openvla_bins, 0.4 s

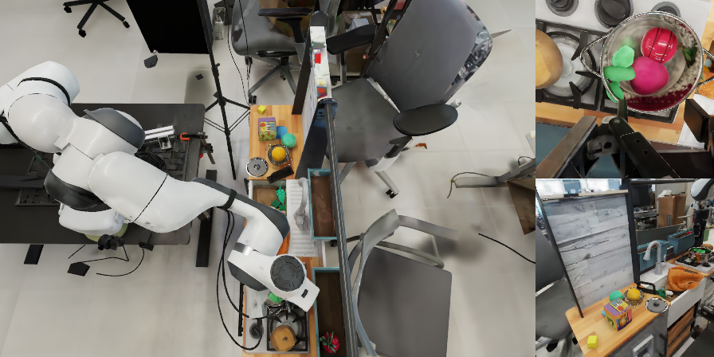R 43 332 862, 1 42 91, -18 -89 41, 57. Camera 1096, 0 -40 -92

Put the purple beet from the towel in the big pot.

128 128 127 128 128 128 163
